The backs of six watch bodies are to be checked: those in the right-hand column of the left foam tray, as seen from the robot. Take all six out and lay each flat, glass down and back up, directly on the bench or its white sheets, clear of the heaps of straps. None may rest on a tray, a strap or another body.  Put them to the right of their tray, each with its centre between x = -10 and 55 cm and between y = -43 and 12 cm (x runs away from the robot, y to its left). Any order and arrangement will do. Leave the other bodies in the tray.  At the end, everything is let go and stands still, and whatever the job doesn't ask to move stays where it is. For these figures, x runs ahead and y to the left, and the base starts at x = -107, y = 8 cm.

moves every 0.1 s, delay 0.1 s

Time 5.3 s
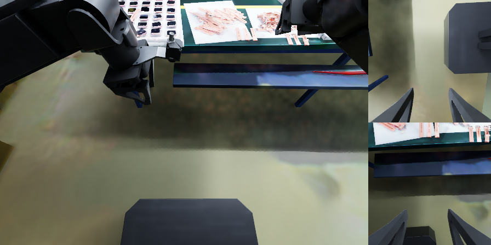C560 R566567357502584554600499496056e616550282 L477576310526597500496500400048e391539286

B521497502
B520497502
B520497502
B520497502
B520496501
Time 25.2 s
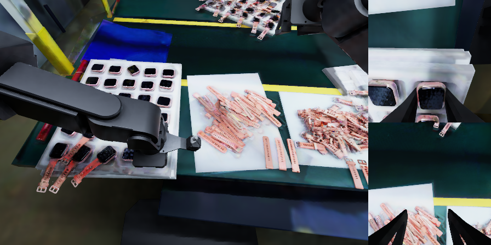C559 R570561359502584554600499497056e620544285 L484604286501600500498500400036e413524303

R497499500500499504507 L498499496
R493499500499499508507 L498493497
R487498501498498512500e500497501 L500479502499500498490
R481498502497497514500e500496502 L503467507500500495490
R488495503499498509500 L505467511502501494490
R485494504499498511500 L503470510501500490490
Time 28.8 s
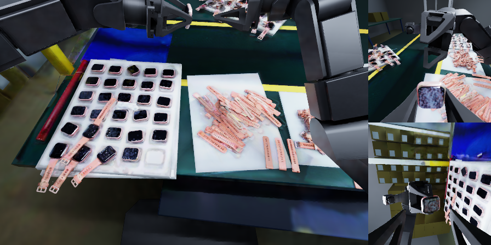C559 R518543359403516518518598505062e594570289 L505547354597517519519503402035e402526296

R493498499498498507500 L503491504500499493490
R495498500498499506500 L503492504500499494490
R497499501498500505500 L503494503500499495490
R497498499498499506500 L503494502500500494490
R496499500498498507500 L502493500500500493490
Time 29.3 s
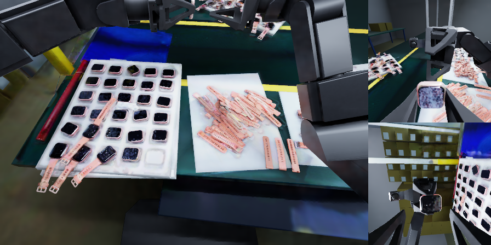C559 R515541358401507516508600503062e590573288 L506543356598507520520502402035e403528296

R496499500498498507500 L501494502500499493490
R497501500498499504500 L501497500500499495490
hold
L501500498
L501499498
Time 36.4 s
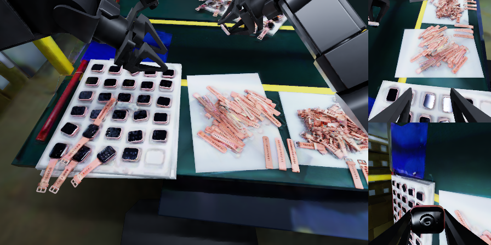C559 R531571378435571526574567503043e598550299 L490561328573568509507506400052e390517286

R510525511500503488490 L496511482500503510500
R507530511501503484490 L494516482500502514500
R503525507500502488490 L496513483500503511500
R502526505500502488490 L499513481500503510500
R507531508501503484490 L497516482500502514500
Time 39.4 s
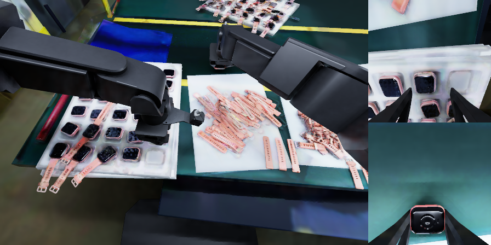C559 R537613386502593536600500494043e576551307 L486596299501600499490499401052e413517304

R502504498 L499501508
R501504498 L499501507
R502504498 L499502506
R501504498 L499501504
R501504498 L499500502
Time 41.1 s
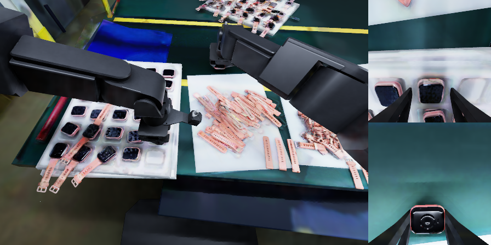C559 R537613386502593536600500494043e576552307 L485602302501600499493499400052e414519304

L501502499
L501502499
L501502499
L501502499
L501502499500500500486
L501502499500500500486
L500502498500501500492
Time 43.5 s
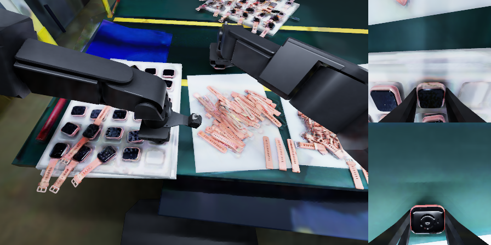C559 R537613386502593536600501494043e576552307 L485604302501600500492500400037e414520305

R501500500499500500512 L500504499499499500490
R504500500 L500504499499499500491
R504499501 L499504499499499500491
R503499501 L499504499
R503499501 L499504499
R503495501 L499499499
R503490501 L500494500
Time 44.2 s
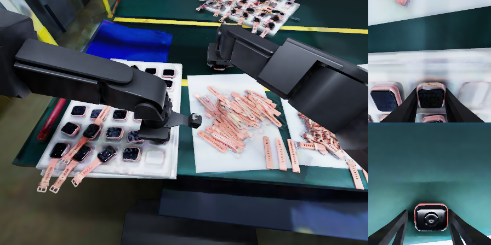C559 R536612386501594535600501495055e576551307 L485604302501600500492500400036e414519304

R501476500500500502500 L501479504500499497490
R498463500501498505500 L503466509501499494490
R498453501503497513507 L507456517503498487490
R495448501503497519507 L507457519503498481490
R495448498503496521500 L506462519502497479490
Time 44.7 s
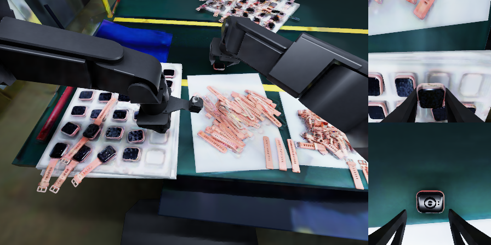C559 R536605382491595531599511494060e582551305 L487594306512599500494501400036e410514302

R493451494503496521500 L507464523502496479490
R491453490503496520500 L507467530503496480490
R490459486501496520500 L506469538503494480490
R489461484501496521500 L505471540503493480490e484506487
R489460484502496521500 L505472540503493481490e487510489
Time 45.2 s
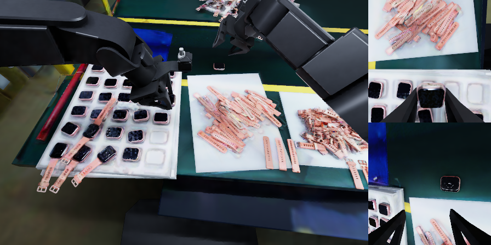C559 R532587377456585528589546497061e594552300 L493579316548588502498504400036e400512295

R490460483502496520500 L505476538501494480490
R489460483502497520500 L505478538501495480490
R488460484502497520500 L504478541502493481490
R487460484502497520500 L505478540502493481490
R487460485502497520500 L507478537501495481490
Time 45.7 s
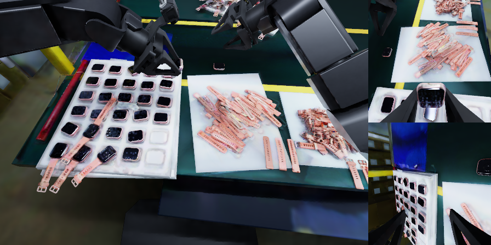C559 R526572368427564524566575499061e599560293 L498566333576565509506506400036e397517293

R485459485503496520500 L507478537501495481490
R484459486502497520500 L510476536502495480490e508519505
R480459486502496521500 L510475534502495480490e509520506
R479457489503496521500 L510473531501495480490
R482458491502497521500 L509470529501496481490
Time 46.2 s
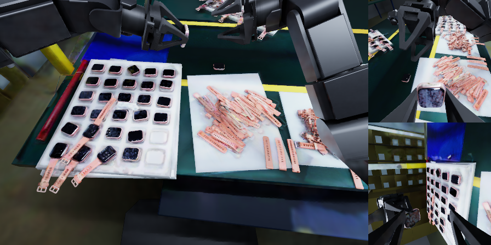C559 R520557362409536519536593499061e596568289 L503555348593534515515504401036e400524294

R484460493502497521500 L508469522501496480490
R486464493502497521500 L507471517501496479490
R490473495501498516500 L504480508500497483490
R494481498501498512500 L502487505500497488490
R498485499502499507500 L500491503501499494490
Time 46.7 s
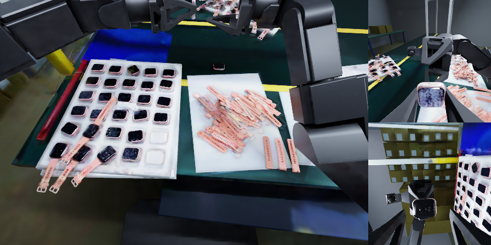C559 R514544359401505515505600499061e587575288 L507543356598503520520501402036e404530296

R499491500502500503500 L500494500
R499493499 L500495502e501505499
R499492499 L500494502e500505499
R499491499 L500496502
R499491499
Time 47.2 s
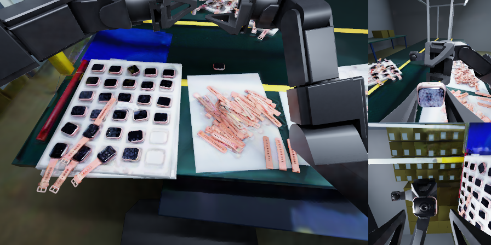C559 R514543359401501514501600499061e586576287 L507541356598500521521501402036e404532296

R499492499 L499499501
R499494499 L499498501
R500495500
R500496500
R500497500
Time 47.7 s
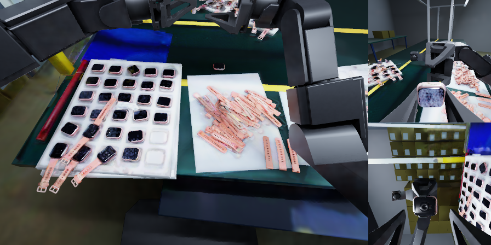C559 R514542359401501514501600500061e585576287 L507541356598499521521501402036e404532296

hold
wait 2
R487498497
R475497493
R471497490
R475500491
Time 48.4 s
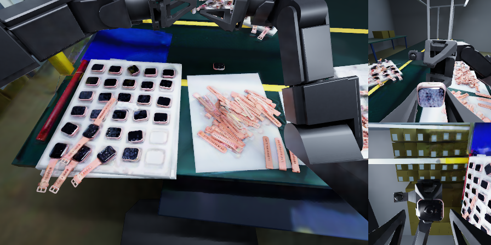C559 R509540358401498515499600501061e583577288 L507541356598499521521501402036e404532296

R485504496
R489504496
R494504497
R496504498
R497504498
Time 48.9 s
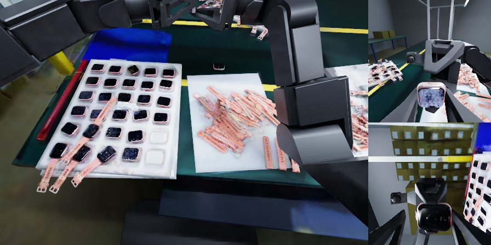C559 R504539356401499514499600501062e579577289 L507540357598499521521501402035e404532296

R497504498
R497504498
R497504498
R498504499499500499472
R499504500499500499472
R500500499500500500483
R500499500500500500491
R500499500500500500491
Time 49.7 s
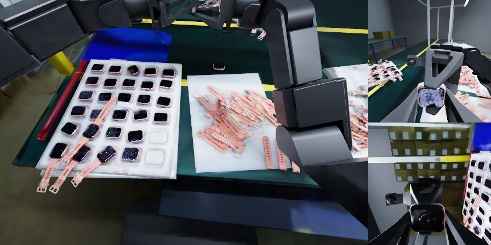C559 R503541356401500515500600500043e579578288 L506540357598499521521501402035e404532296

R500499500500500500491
L500501499499500500515
L501501499499500500515
L501501499500500500511
hold
hold
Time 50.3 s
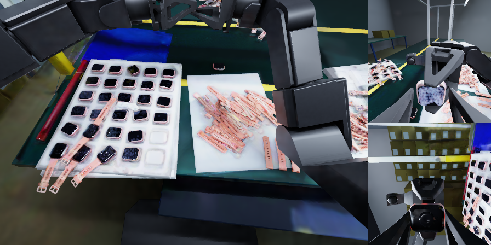C559 R503541356401500515500600500043e579577289 L507541356598500521521501402048e403532296

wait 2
R505500501500500497490 L496499498500501504500
R510501502501501495490 L492499497499501508500
R521506506502502488490 L481501492500501513500
R533514510501503481490 L473501487501502517500
R537519513502504479490 L471504478500503518500
R533521513502504480490 L479507473500505518500
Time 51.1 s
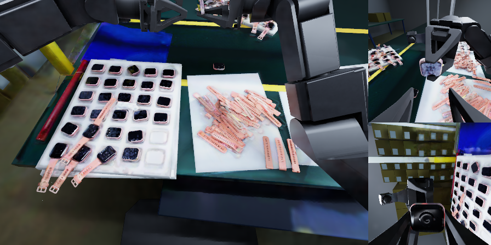C559 R509543358403517516518598502043e586572291 L500546355596521520521501402048e400527294

R526529510500503480490 L487511468500506518500
R525532511500504480490 L489513469500505518500
R525533511500504480490 L490514468500505518500
R524534511500504480490 L492514468500505518500e491491492
R522535510500504480490 L494515468500505517500e493493494
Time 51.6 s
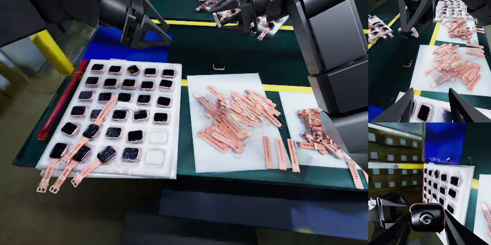C559 R520556362415548522550586504043e597563292 L492556344583553514514504401048e394520289

R521535509500503481490 L496515468499505516500
R519536509500503480490 L495519469499505518500
R520536509500504480490 L496518470499506518500
R517536508500504481490 L497519471500506518500
R518537508500504480490 L499520472500505518500
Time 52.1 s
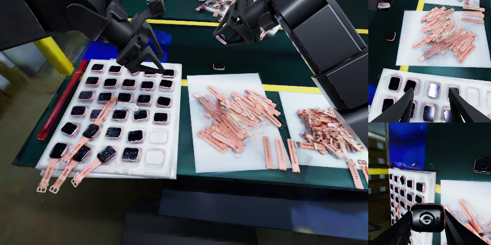C559 R527572366437573527577564503043e600556295 L487568333562578509509504400048e394517289

R517538507500504480490 L500521472499506518500
R516537507501504480490 L504521471499508518500
R513537506500503481490 L505523475500507518500e516504514
R511538505500503481490 L504523476499506517500e517507514
R505523504500502489490 L506513481498505508500
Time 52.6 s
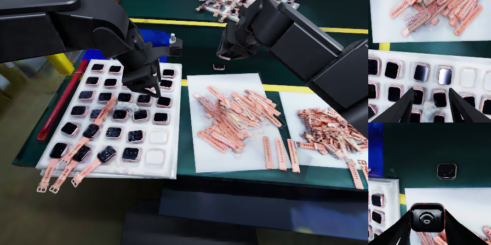C559 R534590370468589532594534499043e598553298 L485581325532595505504504400048e399517294

R501521501499502490490 L504516481498506508500
R507521503501503488490 L500517486500504511500
R505524502500502488490 L504518484499505511500
R502517500499501493490 L505510485498505506500
R503513501500501494490 L502508489499503505500
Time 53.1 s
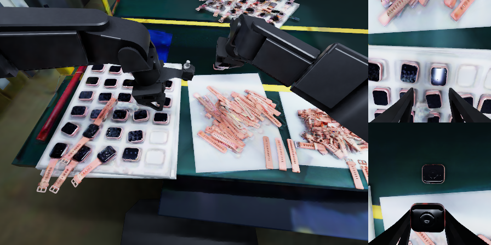C559 R535600371486593534599516497043e593552301 L485589320515599502500502400048e406519299

R505512503501502493490 L500509492499502506500
R504513501500502493490 L502510491499503505500
R501511501500501495490 L502509493499503504500e512494507
R502509502500501496490 L499508496500502505500e511491507
R505509502500502495490 L498505499501501506500
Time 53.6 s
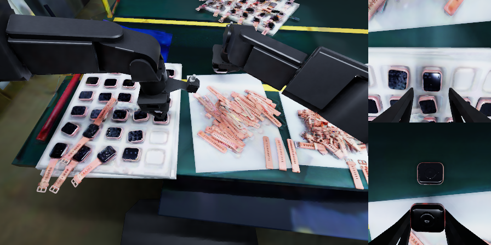C559 R535605371495594534600507496043e589553302 L485595317507600499497499400048e410520302

R504509502500502495490 L500501502501501504500
R502508501500501496490 L499503501500501504500
R502505502500501497490 L498501503e507491504
R503503501 L499499504e504490503
R504501502 L497497507
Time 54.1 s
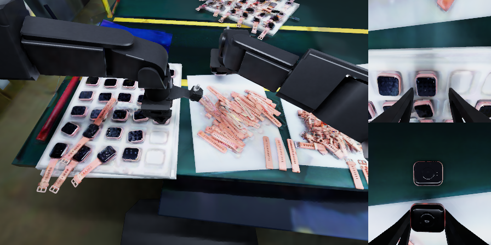C559 R535608371501594534600501495043e587553303 L486597315501600498495498400048e414518304

R504501502 L498497506
R504501501 L498498506
R503501501 L498498506
R502500501 L498498505
R502501500 L498499504
L499499503
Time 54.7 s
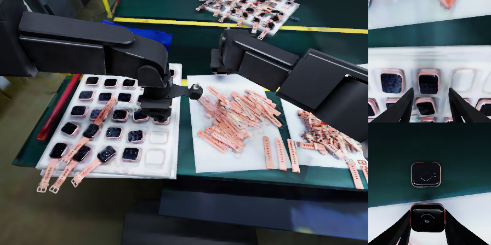C559 R536608371501594534600501494043e587553303 L485596316501600499495499400048e414517305

L499500502
hold
hold
hold
R501503500 L499507501500501500500
R501506500 L498514501
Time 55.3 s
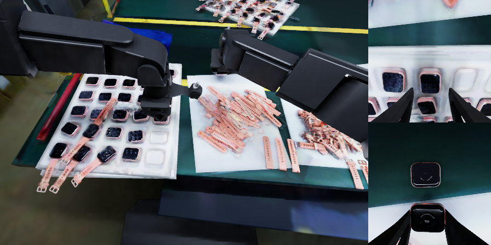C559 R536608371502594535600501494043e587553303 L485597317501600499496499400048e414517305

R501508500 L497516501500502500500
R499510499 L499514497
R498512497 L500512496
R496512496 L501509497
R497510497 L501508496e505501502
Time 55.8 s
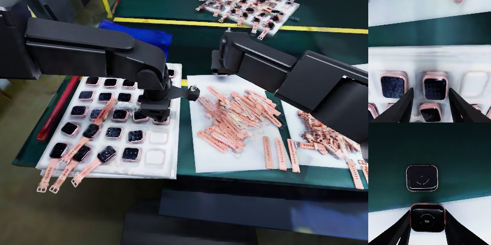C559 R537611372503593535600500493043e586554303 L484601318501600500495500400048e415518305

R497507498 L501508496e505501502
R497506497 L500506497
R496506496 L501502500
R496505497 L501502501
R496504497 L501502500
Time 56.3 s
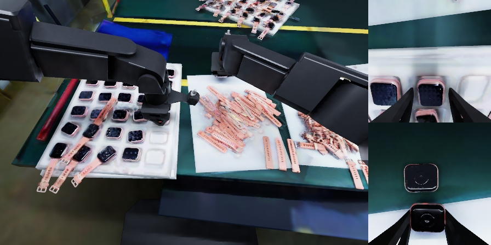C559 R537612372503593535600499493043e586554303 L484603317501600498494499400048e415519305

R497504497 L501502501
R497504497 L501502500
R497503497 L501502500501501500490
R497502498 L501502501501501500490
R497502498 L501501498499500500494
R498502498
R498502498
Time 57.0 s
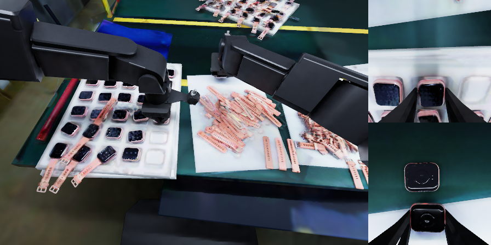C559 R537613372503594535600500493043e586555302 L485603318501600500494500400038e416519305

R498502498
R499502499 L501502499
L500504499
L500506499
L499507498
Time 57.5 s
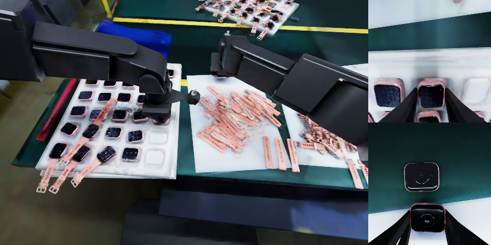C559 R537613372502594535600500493043e586555302 L485603318501600500494500400038e416519305

L499506499
L500503499
L500503499
L500502499
L500502499
L500502499
L500502499
L500502499
R500500499500500500515 L500502499500501501488
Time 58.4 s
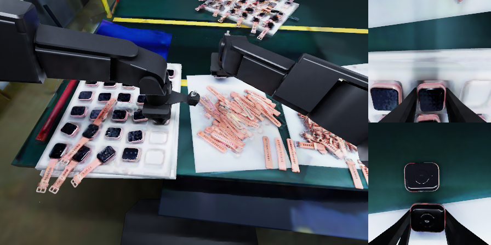C559 R537613372502594535600500493043e586555302 L485604318501600499494499400038e416520305

R500500499500500500515 L500502499500500501488
R499500499500499500512 L500502499500500500491
L500502498500501500491
L499502498500501500491
R502500500 L500502498
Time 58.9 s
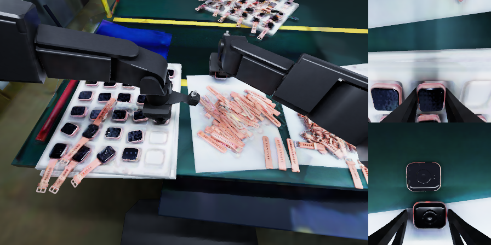C559 R536613372502593535600500494056e586555302 L485604318501600500494500400036e416519305

R502500500 L499502498
R502496500 L499498498
R502491500 L500493498
R502479500500500502500 L501479501500500497490
R502466501501500505500 L503467502500499494490
R501456503502499513506 L506458510503499487490
R507451507502499518506 L507456510504499480490
R510452506502499519500 L507459508503499479490
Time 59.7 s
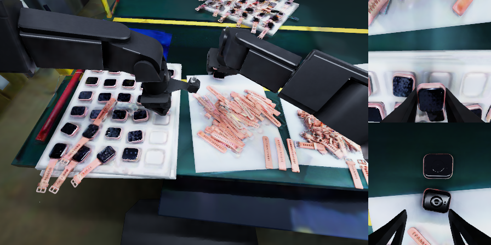C559 R532605369489594531599513497059e589554301 L486596322512599500497501400036e413516303

R506454503502499519500 L510460507502499479490
R500455500501499520500 L513461512503499478490e478500485
R500460497500499520500 L511462517503498478490e480504486
R500462496501499520500 L508467522502496479490
R501462496501499519500 L505474527502495480490
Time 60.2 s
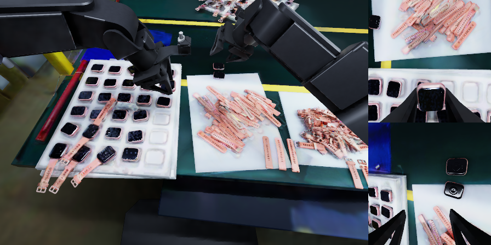C559 R529586367455585528588547500061e598555296 L493579327548588503499504400036e402515297

R499461495501499519500 L505473530502494480490
R497461495501499519500 L505473531502494481490
R496462495500499519500 L505474531502494480490
R494463495500499519500 L506474531502494480490
R492462496501499520500 L506475530502495481490
